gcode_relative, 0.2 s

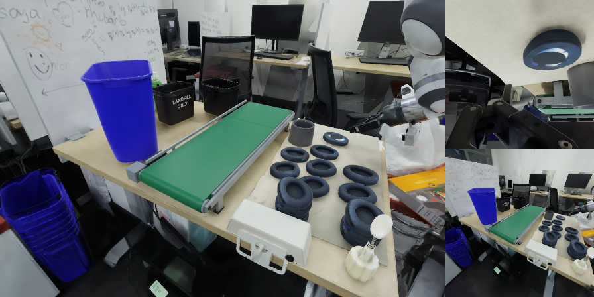R 571 -364 83, 77 17 -62, -21 98 0, 89. Camera 180 481 465, 72 -45 -53, -53 -85 0

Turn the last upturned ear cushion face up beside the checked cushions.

G91 G1 X0.2 Y0.8 Z-2.4 A0.0 B0.1 C-0.3 S88.5
